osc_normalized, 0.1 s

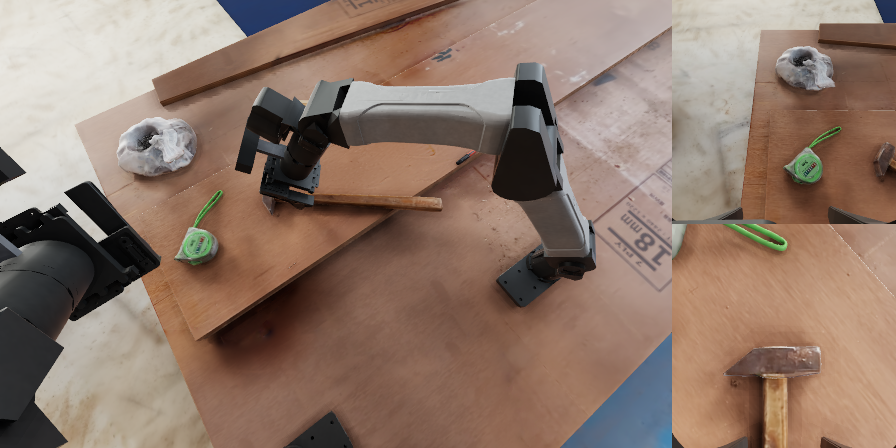R 402 27 39, 25 33 -91, 78 -63 -1, 61. L 340 303 247, 74 2 -67, 2 -100 0, 74. Camera 120 132 584, 31 -21 -93, -56 -83 0

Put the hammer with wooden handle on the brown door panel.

[0.002, 0.004, -0.008, 0.000, 0.000, 0.000, -0.67, 0.000, 0.000, 0.000, 0.000, 0.000, 0.000, -0.99]
